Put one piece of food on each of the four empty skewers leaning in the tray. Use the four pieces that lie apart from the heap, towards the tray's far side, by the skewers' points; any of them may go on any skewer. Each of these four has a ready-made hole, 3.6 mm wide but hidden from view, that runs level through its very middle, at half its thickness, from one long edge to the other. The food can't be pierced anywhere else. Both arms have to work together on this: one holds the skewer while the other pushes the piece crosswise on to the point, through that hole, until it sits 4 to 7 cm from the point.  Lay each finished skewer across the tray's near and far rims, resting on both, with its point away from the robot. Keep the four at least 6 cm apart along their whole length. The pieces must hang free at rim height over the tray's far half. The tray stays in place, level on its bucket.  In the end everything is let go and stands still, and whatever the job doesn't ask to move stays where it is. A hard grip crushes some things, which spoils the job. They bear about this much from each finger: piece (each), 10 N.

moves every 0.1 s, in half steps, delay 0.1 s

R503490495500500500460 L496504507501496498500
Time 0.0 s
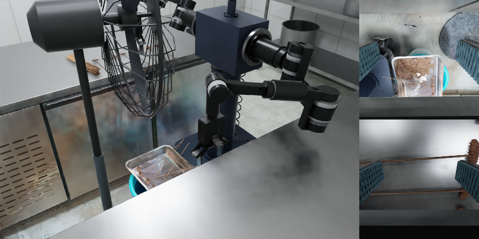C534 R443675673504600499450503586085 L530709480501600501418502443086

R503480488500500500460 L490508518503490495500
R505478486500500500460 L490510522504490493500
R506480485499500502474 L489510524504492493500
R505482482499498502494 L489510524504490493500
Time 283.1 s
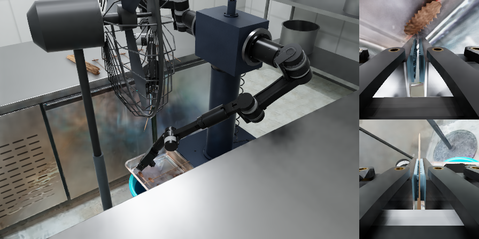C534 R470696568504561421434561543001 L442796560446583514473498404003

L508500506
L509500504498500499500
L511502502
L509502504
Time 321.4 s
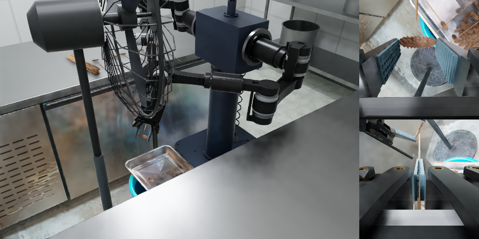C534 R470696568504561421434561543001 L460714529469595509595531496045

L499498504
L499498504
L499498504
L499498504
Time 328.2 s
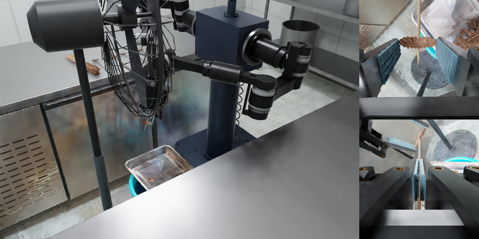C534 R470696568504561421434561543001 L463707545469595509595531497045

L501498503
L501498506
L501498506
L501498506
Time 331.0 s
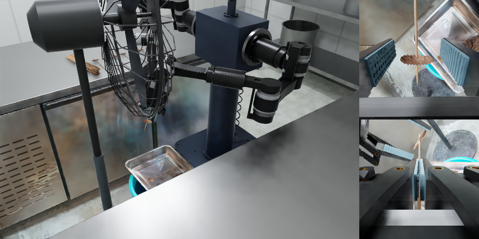C534 R470696568504561421434561543001 L465705553471591529595532495056

L501498503506502499500
L499498504506502499500
L501500506504502501500
L501500506504502501500
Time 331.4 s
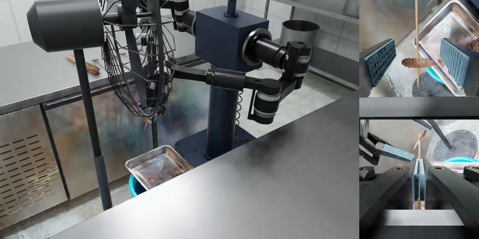C534 R470696568504561421434561543001 L465704554471590533595532495056

L501498503504502501500
L502498504504502501500
L501498506506502499500
L499500504506502499500
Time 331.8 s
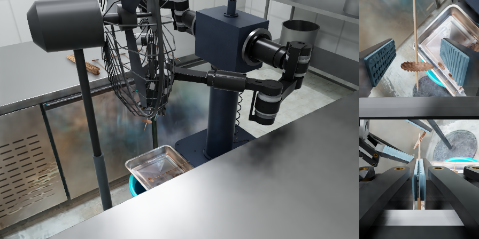C534 R470696568504561421434561543001 L466704555472589537594532494056

L501500503504500501500
L501498506504502501500
L502498504504502501500
L501500503504502501500
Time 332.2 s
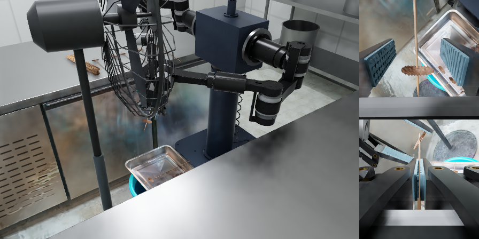C534 R470696568504561421434561543001 L466704556472587541594533494056

hold
hold
hold
hold
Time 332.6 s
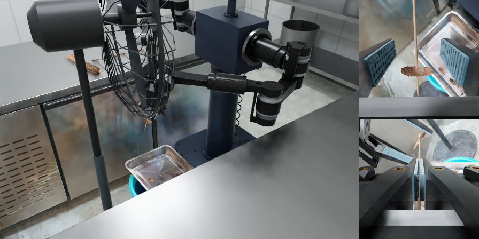C534 R470696568504561421434561543001 L466704557473587542594533494056

L499500502500500500493
L497498501500500500493
L496498499500500500486
L497500501500500500486
L500500500500500500486
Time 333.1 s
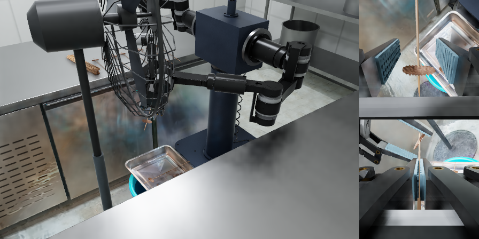C534 R470696568504561421434561543001 L465704556472586542594533494041

L500500500500500500486
L500500500500500500486
L500500500500500500486
L500500500500500500489
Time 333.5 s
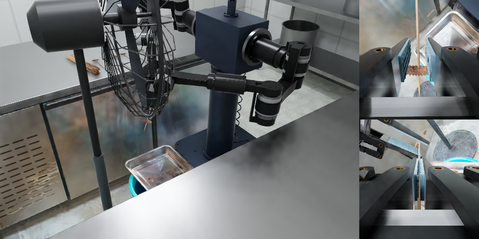C534 R470696568504561421434561543001 L465704556472586542594533494016

L500500500500500500492
L500500500500500500494
hold
hold
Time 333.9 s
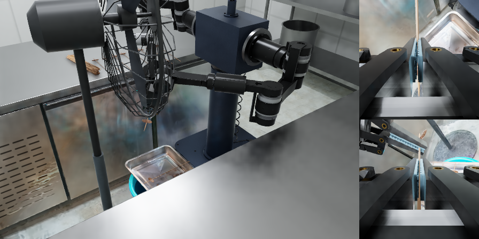C534 R470696568504561421434561543001 L465704556472586542594533494001

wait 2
R500500500500500500528
R500500500500500500528
R500500500500500500522
R500500500500500500506
hold
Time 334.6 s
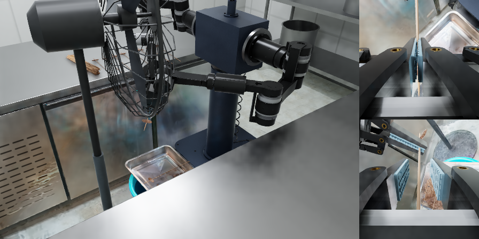C534 R470696568504561421434561543027 L465704556472586542594533494001

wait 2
L507508500
L514516500
L518520498
L518520498
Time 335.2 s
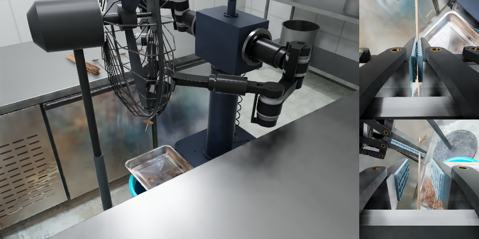C534 R470696568504561421434561543027 L467706557473586542594533494001

L517520497
L515522496
L512522496497502498500
L509522497496504495500
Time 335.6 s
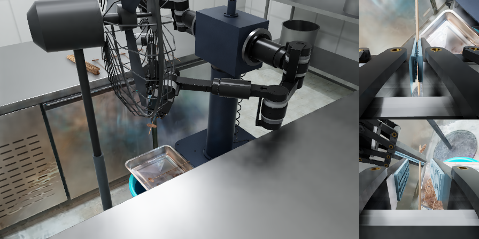C534 R470696568504561421434561543027 L470710556473587542594533493001

L505522496494504494500
L504522493493506493500
L502522494493508493500
L497524493491508492500
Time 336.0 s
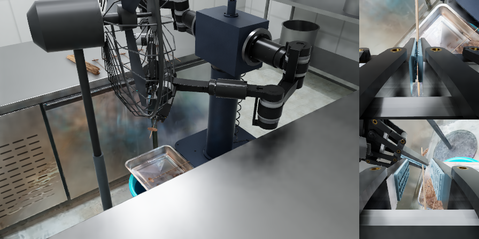C534 R470696568504561421434561543027 L471715554478590539595528489001

L494526494490510490500
L496526495490510490500
L495524497491510492500
L493524496490510493500
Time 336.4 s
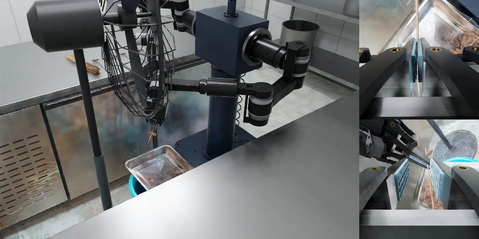C534 R470696568504561421434561543027 L471720553487593533596520480001

L495526497492510494500
L494526498492512494500
L494526498492510497500
L494526501493510500500
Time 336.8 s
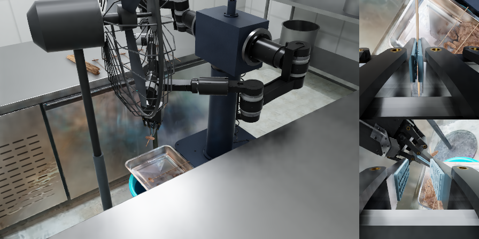C534 R470696568504561421434561543027 L469726551493596528595515471001

L494526501493510500500
L494526501493508500500
L496526502494508501500
L496526502496510502500
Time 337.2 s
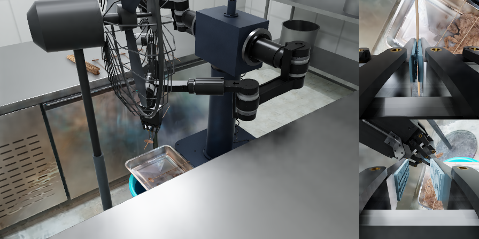C534 R470696568504561421434561543027 L469732551495597523592513464001

L495526504495510504500
L495526504495508504500
L494528501495508504500
L496526502497508505500
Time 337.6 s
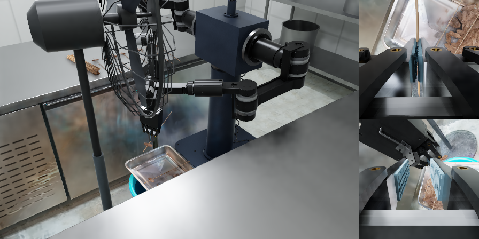C534 R470696568504561421434561543027 L468737552494598520589514457001

L495526504497508505500
L495526504496508507500
L495526504496508507500
L497526505497510505500
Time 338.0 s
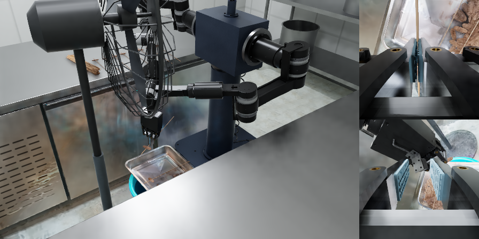C534 R470696568504561421434561543027 L466743553491598517586516451001

L497526505498508506500
L497526505497508508500
L497526505497508508500
L495526504498508506500
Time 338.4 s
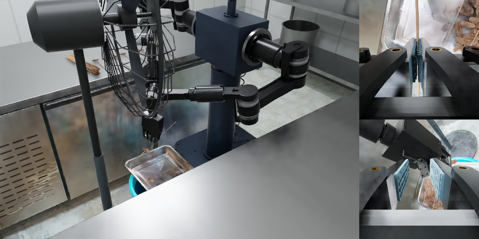C534 R470696568504561421434561543027 L465749554487598516582519446001

L498526503498508506500
L497526505498506506500
L495528504497508505500
L495526504497508505500
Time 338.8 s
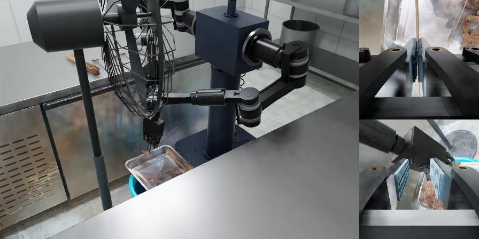C534 R470696568504561421434561543027 L464754554484598515577522441001

L497526505498506506500
L498526503498508506500
L498526503499508504500
L497526505498508503500
